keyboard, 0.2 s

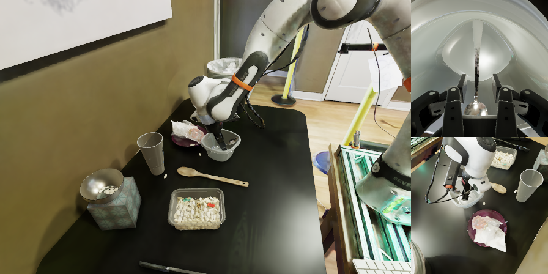R 61 597 720, 31 95 6, -19 0 98, 40. Camera 641, -2 60 80, 100 4 0

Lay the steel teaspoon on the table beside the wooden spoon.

-
